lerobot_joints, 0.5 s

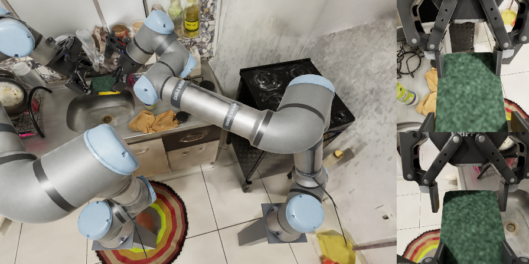R joints -31 -116 -66 -52 112 -27, 442 315 457, -5 67 -74, 100 6 -1, 65. L joints -53 -83 -88 -118 64 128, 436 369 454, 3 -53 -85, -100 -6 0, 87. Camera -128 30 1039, 52 -3 -85, -3 -100 2
{"right_j1.pos": -31.0, "right_j2.pos": -116.1, "right_j3.pos": -65.7, "right_j4.pos": -51.9, "right_j5.pos": 112.4, "right_j6.pos": -27.3, "right_grip.pos": 75, "left_j1.pos": -53.4, "left_j2.pos": -83.4, "left_j3.pos": -87.5, "left_j4.pos": -118.0, "left_j5.pos": 63.6, "left_j6.pos": 127.6, "left_grip.pos": 99}

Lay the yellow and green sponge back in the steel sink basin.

{"right_j1.pos": -31.0, "right_j2.pos": -116.0, "right_j3.pos": -65.9, "right_j4.pos": -51.8, "right_j5.pos": 112.6, "right_j6.pos": -27.3, "right_grip.pos": 28, "left_j1.pos": -53.4, "left_j2.pos": -83.5, "left_j3.pos": -87.3, "left_j4.pos": -117.8, "left_j5.pos": 63.7, "left_j6.pos": 127.6, "left_grip.pos": 29}
